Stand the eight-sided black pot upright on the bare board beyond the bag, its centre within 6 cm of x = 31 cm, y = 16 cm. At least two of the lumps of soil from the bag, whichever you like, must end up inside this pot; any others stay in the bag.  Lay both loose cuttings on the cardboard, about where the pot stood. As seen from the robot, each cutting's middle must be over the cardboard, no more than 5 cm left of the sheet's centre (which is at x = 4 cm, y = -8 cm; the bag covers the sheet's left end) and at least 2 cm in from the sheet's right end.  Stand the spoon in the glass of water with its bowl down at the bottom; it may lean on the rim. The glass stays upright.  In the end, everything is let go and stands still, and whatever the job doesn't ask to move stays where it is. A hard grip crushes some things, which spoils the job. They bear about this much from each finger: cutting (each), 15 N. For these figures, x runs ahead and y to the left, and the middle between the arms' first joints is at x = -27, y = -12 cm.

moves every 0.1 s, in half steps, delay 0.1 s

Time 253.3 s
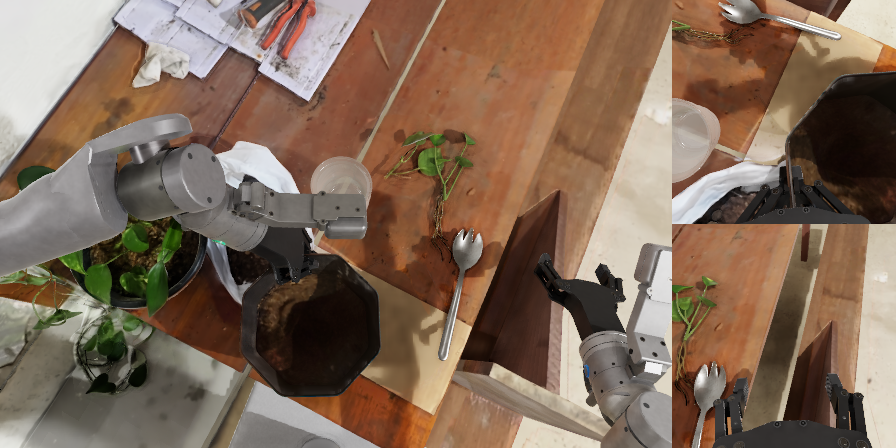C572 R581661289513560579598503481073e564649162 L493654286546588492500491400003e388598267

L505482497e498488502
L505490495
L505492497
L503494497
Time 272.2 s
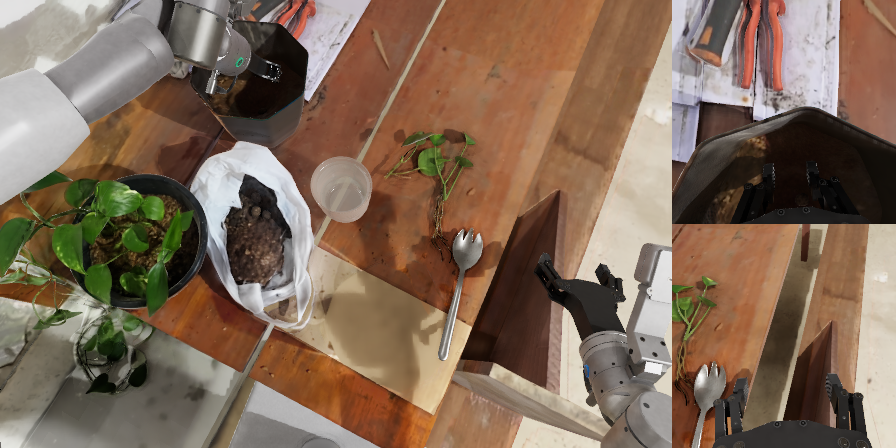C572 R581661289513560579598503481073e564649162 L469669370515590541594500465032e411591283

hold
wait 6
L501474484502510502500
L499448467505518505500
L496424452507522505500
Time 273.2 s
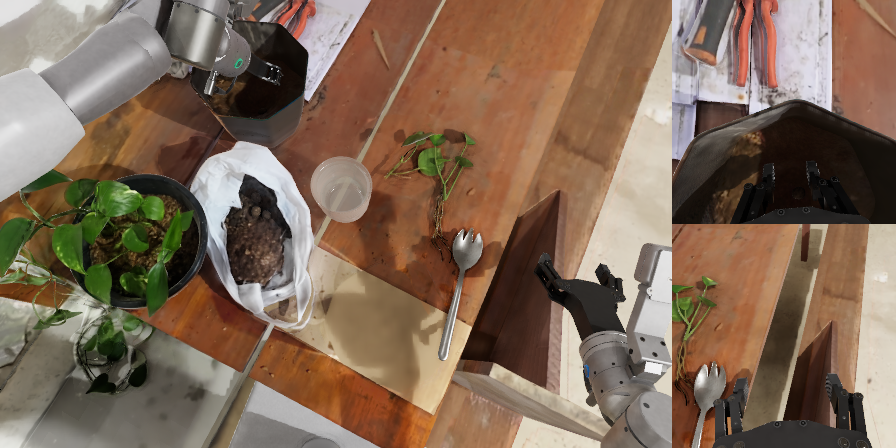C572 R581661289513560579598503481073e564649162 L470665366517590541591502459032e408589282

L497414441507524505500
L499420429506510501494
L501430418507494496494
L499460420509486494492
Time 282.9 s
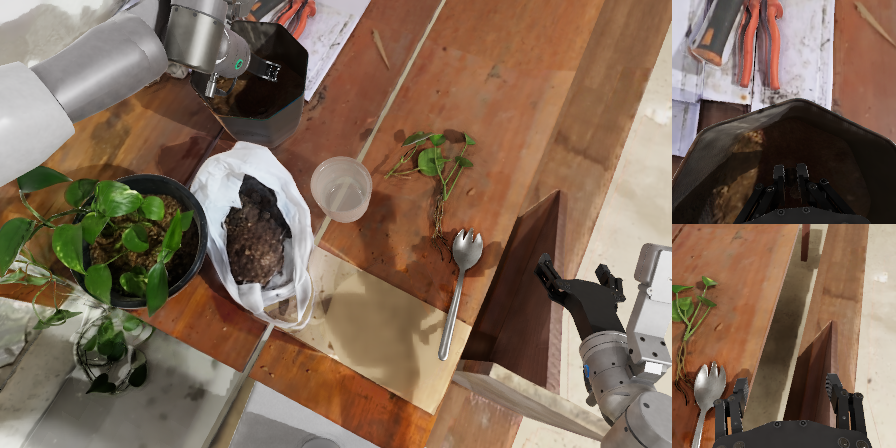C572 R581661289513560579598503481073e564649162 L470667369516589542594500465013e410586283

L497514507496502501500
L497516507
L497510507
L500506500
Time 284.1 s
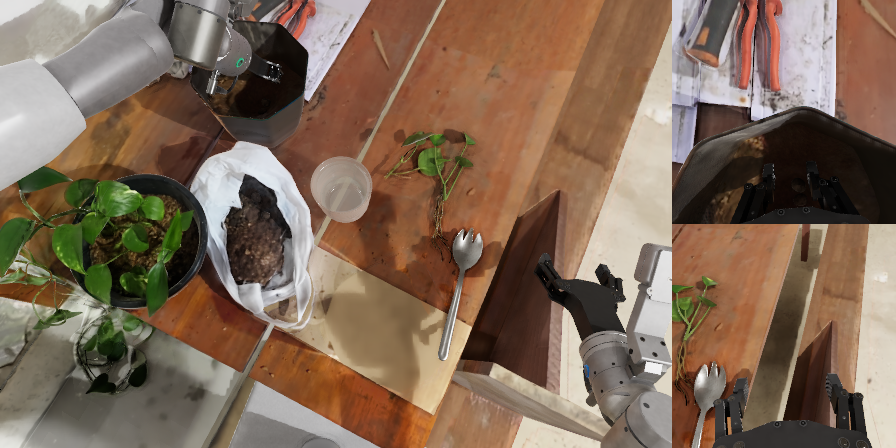C572 R581661289513560579598503481073e565649162 L470669370516590541593500464031e412586284

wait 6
R496500499498490498460 L497470497
R489502496495480497460 L496440493
R495502497495486495463 L502444498
R495502497495484495482 L503444497
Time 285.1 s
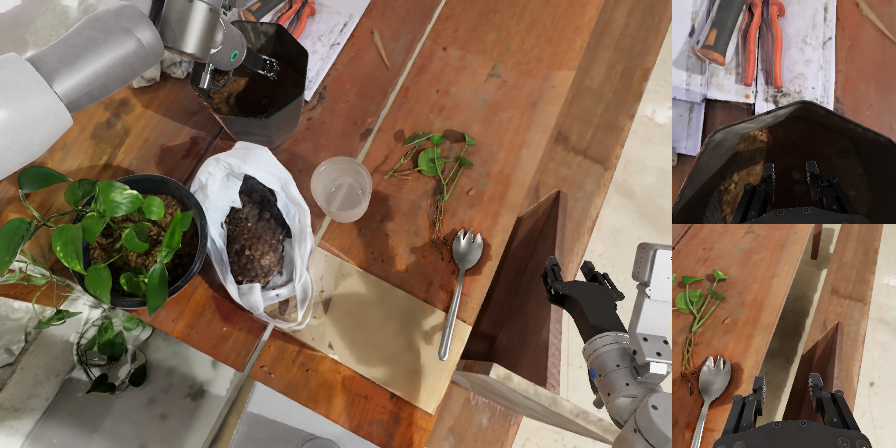C572 R580661288507562578599502490031e572646161 L469662369516590541594500465031e410584283

R489502496493478495493e572462492 L498436490
R493502495492476493500e582452492 L497418495
R499502496497486495500 L502448498
R495502497495486497500 L487454505
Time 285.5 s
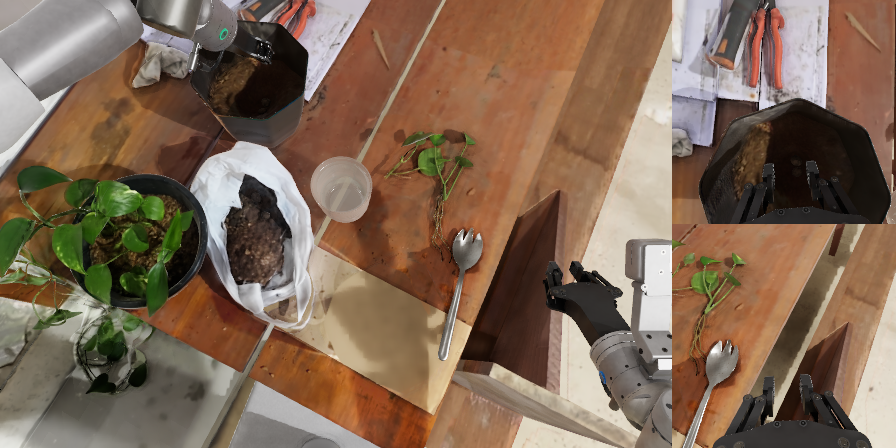C572 R578662288498564576600499503024e582640160 L468652367516590541594500465031e407580282

R489504494493478495500 L469448507
R493500495492476493500e568444504 L460436513
R490502494492472492500e575432508 L455446518
R488502492490466490500 L447458522
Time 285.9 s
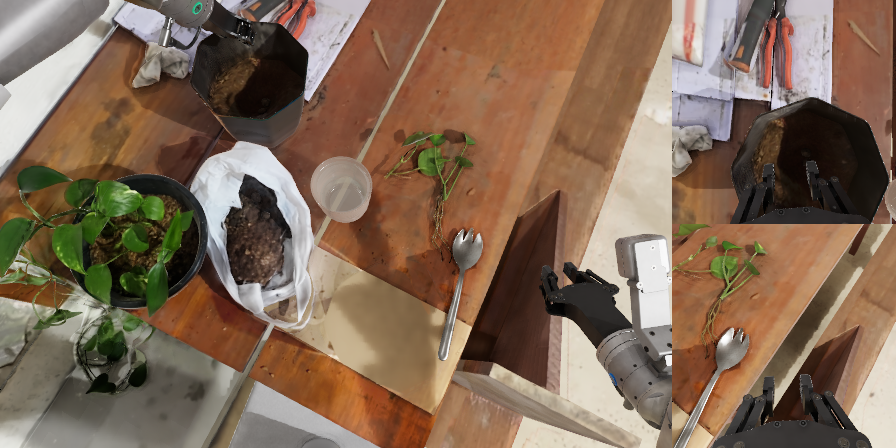C572 R575662286487568572598496521024e594630161 L461641369516590541593500464031e404577280

R486502493490464492500 L465476516
R491500496492464492500 L489490506
R490502494490466490500 L502496502
R490500494490466490500 L502496502
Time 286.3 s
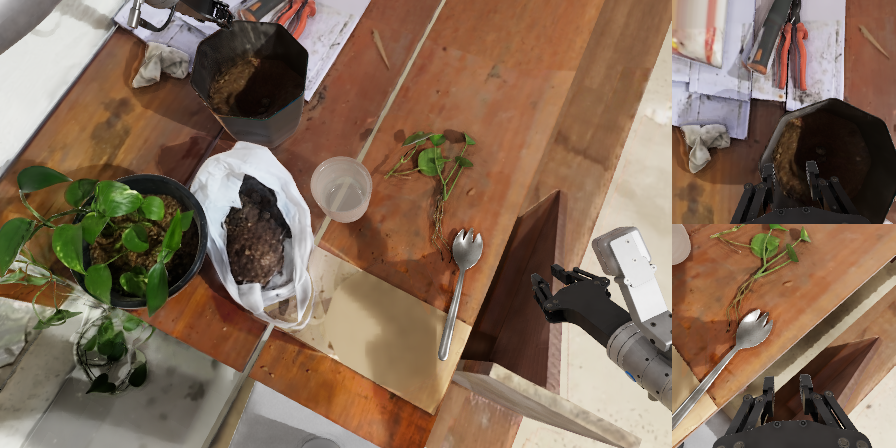C572 R571663285474574562590495544024e604619165 L456639371516590541594500465031e403576279

R487498497492464492500e529454539 L502496502e504480499
R489500496492464490500 L502496502e504476499
R491500496492464490500 L498496502
R487498497494464491500
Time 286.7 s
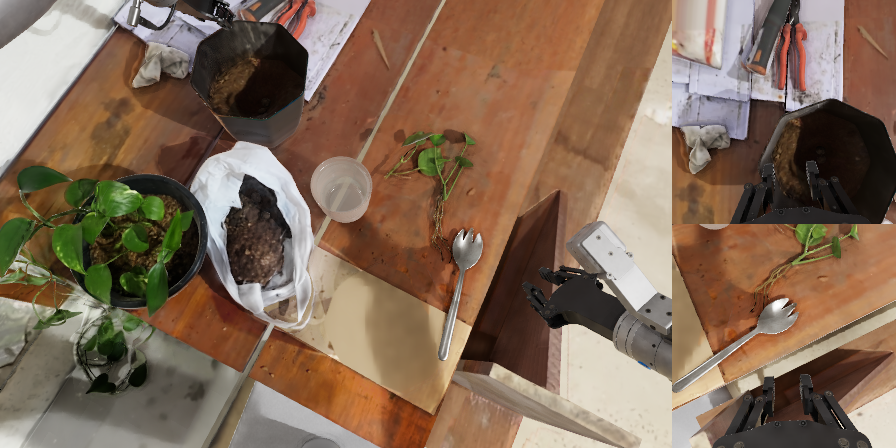C572 R568663283464580549575493566024e609612172 L457638371516590541593500465031e403574279

R487498497494464491500
R483498496494464491500
R483498498495464489500
R483498498497464488500 Le503480497
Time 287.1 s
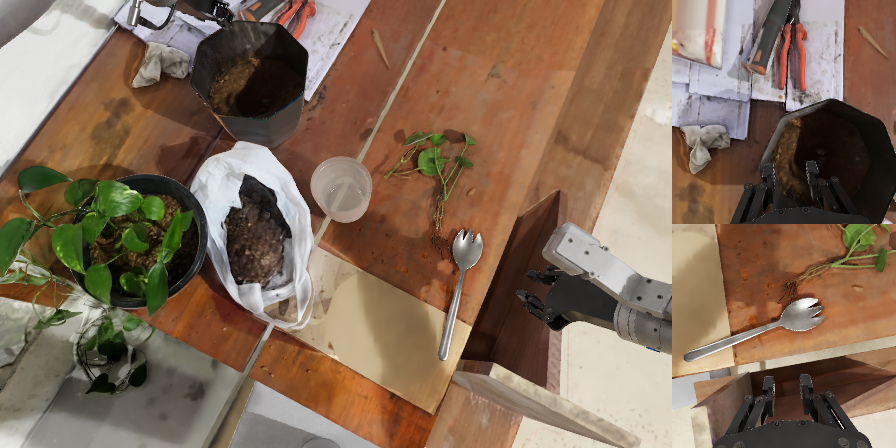C572 R564664280458585532551492586024e610609181 L457638371516590541594500465031e403573279

R483498498498464490500 Le503478497
R483500496498464490500 L496498501
R483500496497464488500e503474542
R483500496497464488500e503466542
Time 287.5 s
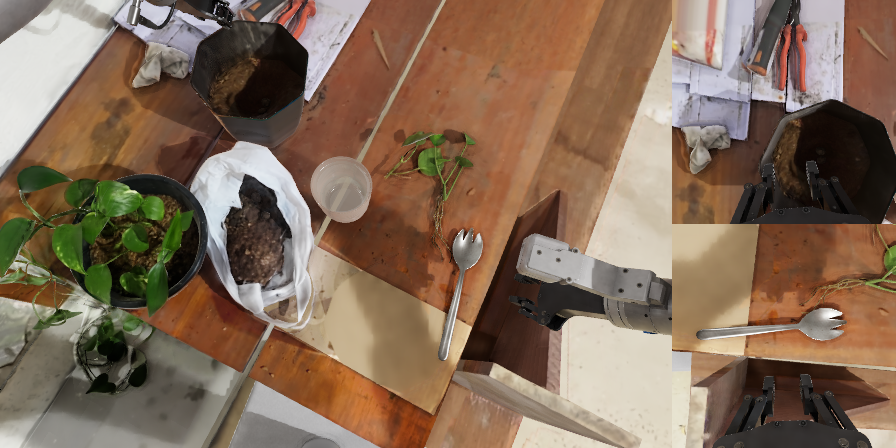C572 R560664279458589519526491596024e610606189 L457638371516590541594500465031e404571279

R485498497499464488500
R485500495501464487500
R482500494502464489500
R482500494502462489500e498468537 Le504484499
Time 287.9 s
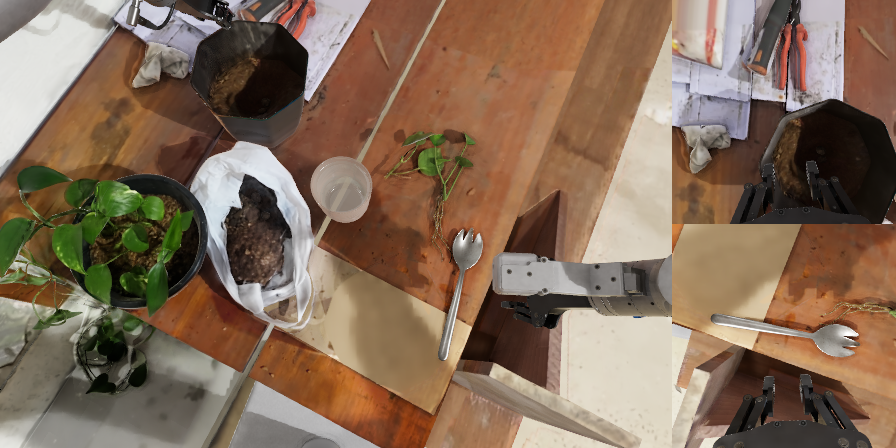C572 R557664278461592510503490599024e610603196 L456638371516590541594500465031e404570279

R483502496501462487500e498462539 Le506482499
R487500497503464485500
R485500495503464487500
R482500494504464489500
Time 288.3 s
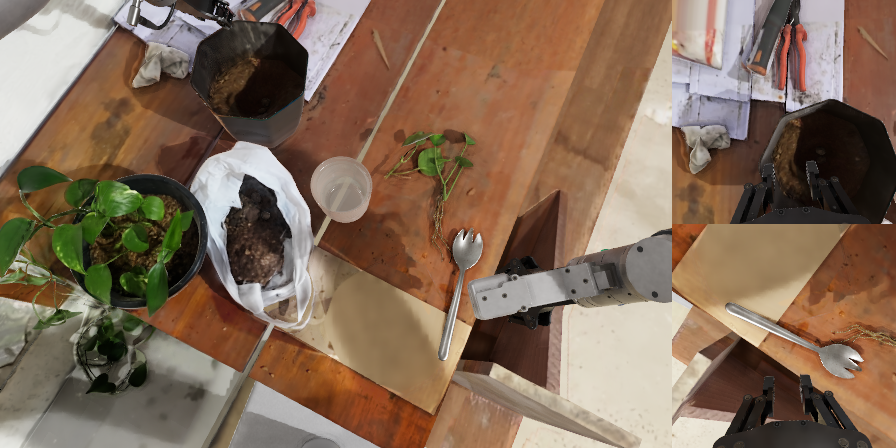C572 R553665276469595501472490596024e609597204 L457638371516590541593500465031e404569279

R484500493506464489500e494468528
R484500493506462489500
R484500493506462489500
R482500494506462489500
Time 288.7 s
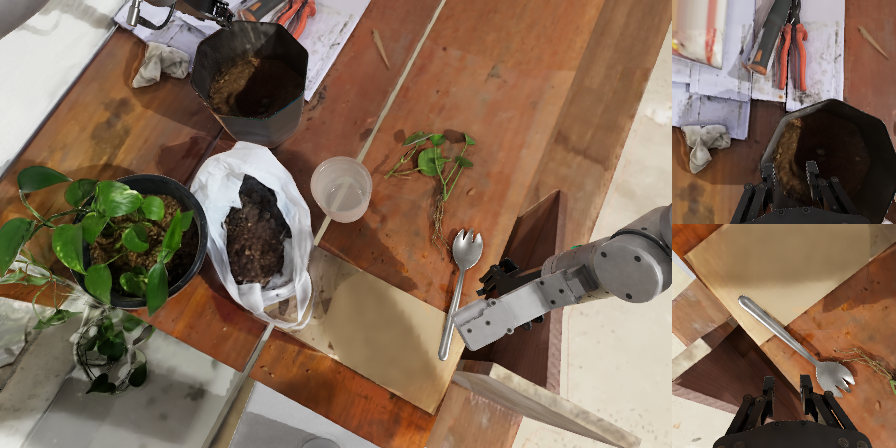C572 R550665275476597497448489585024e607592209 L456638371516590541594500465031e404568279

R482502492506462489500e490462529 Le504486499
R482502492505462487500e488458529 Le504486499
R484504493505464487500
R483506496506464489500
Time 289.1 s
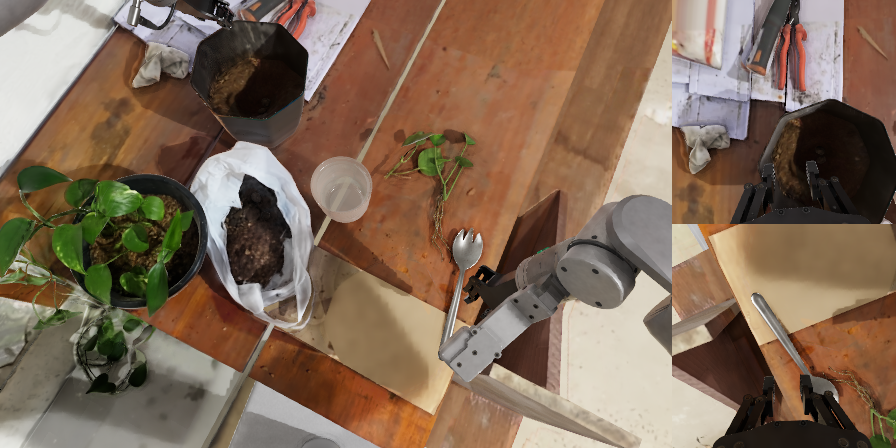C572 R548666273484599496429492570024e605588213 L457638371516590541593500465031e405567278

R484512493506462489500
R484516493506462489500e484464528
R489526494504466491500e484460528
R500528498504472489500
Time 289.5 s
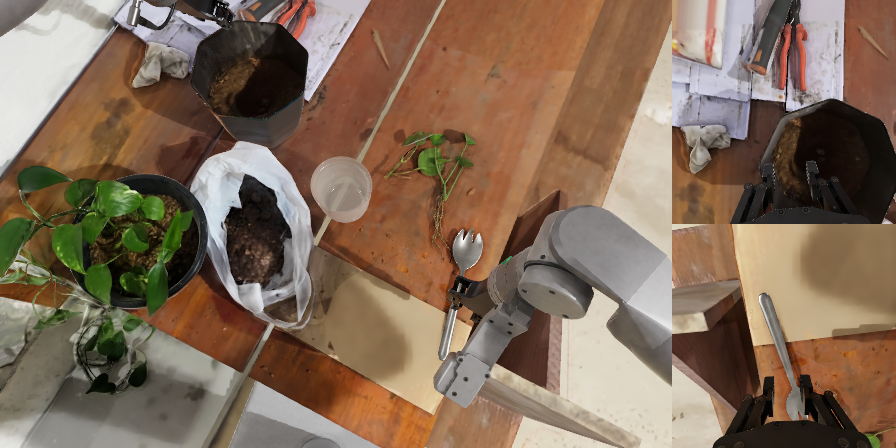C572 R544669273492600497413495549024e602585218 L456638371516590541594500465031e405567278

R499530496504478491500
R495518497501486496500
R495516495500490498500e487468515
R498516498502492498500e487460515 Le504488499
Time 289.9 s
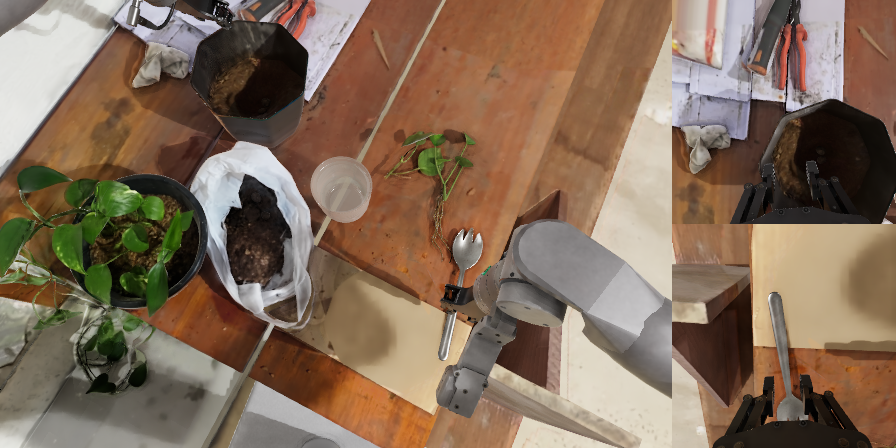C572 R544673272497600499407498536024e600582221 L457638371516590541594500465031e405566278

R509512502501494496500 Le504488499
R504512501502494498500
R500514500502494498500
R500516498500494498500e488482511
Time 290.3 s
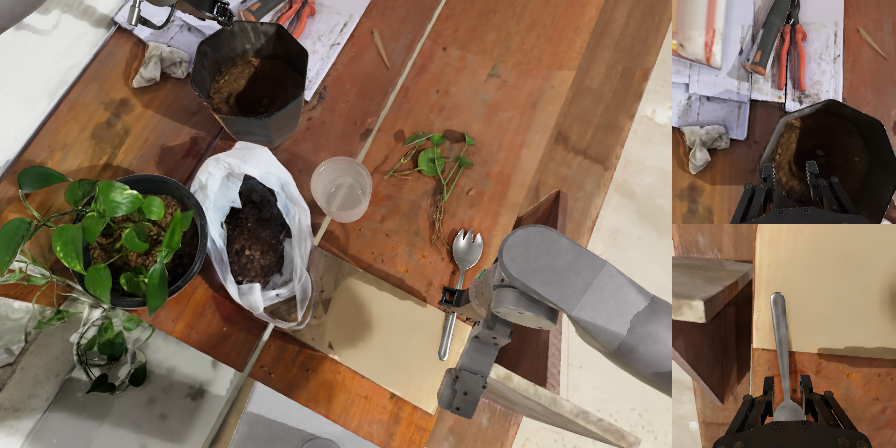C572 R544676273499600500405499532024e598578224 L457638371516590541593500465031e405565278

R498514498500494498500e488478513
R504504501
hold
hold
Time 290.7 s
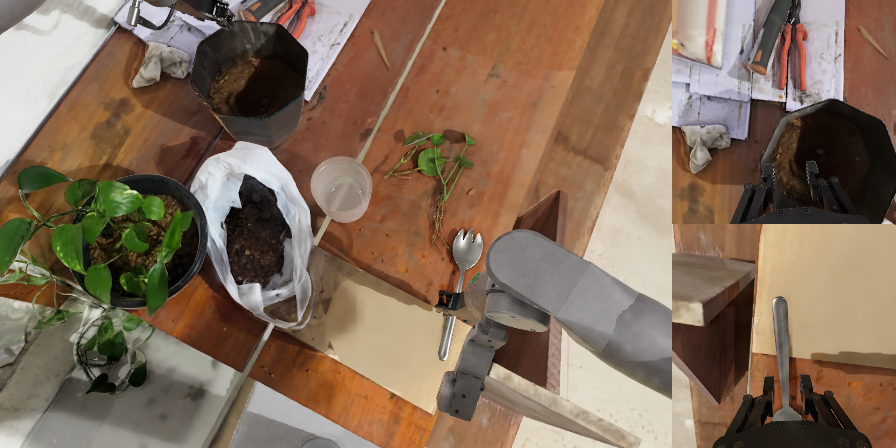C572 R544678272500600500404500529024e597576225 L456638371516590541594500465031e405565278

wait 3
R500514498
R501530496
R500542492
R500544492498500500500
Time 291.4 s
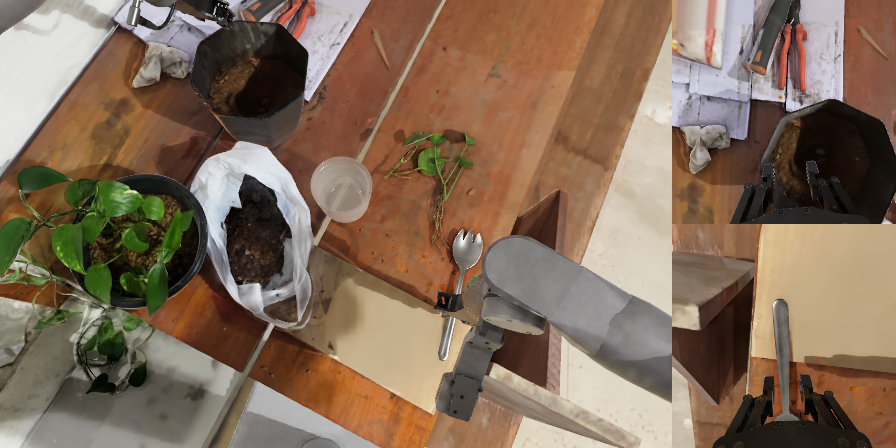C572 R544681272500600501404500529024e597578225 L457638371516590541594500465031e405565278

R501540494
R502536498
R502528498
R500522498
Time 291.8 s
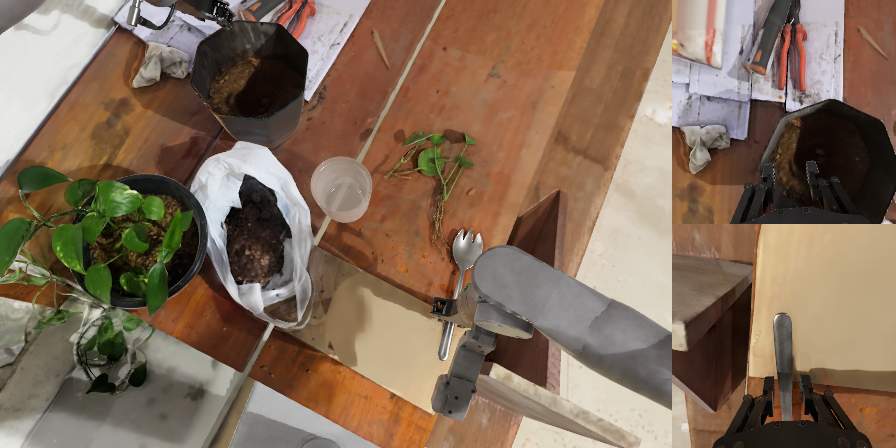C572 R544689271500600500404500529024e596581227 L457638371516590541594500465031e405565278

R500512500
R500506500
R502504500500500500476
R502504500500500500476
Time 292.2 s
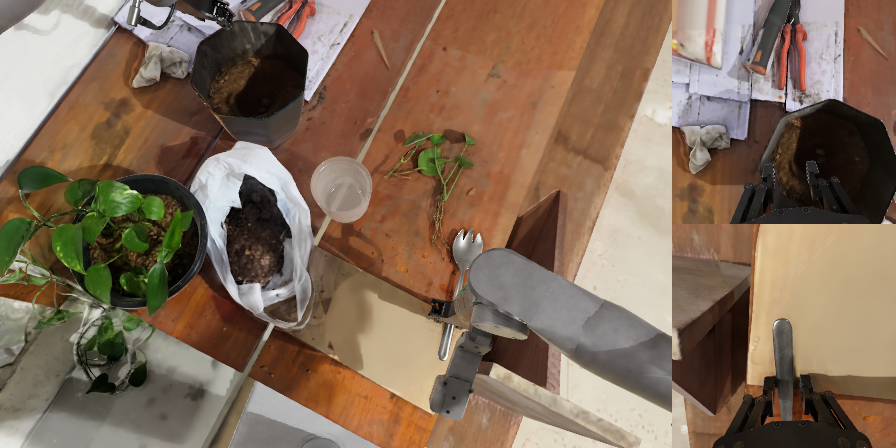C572 R544691271500600500404500529014e595583227 L457638371516590541594500465031e405565278

R502502500500500500486
R502502500498500500486
R502502500498500500486
hold
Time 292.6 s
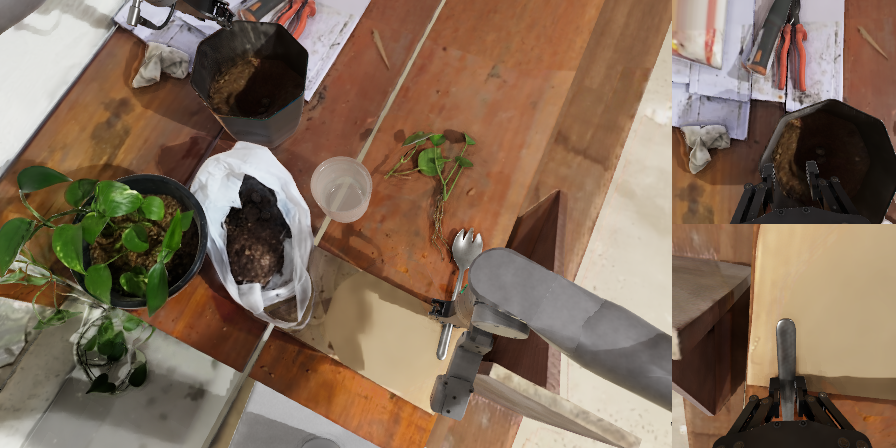C572 R544691271500600500404500528014e595583227 L457638371516590541594500465031e405565278

R502490500
R502478500
R500462500
R498454502
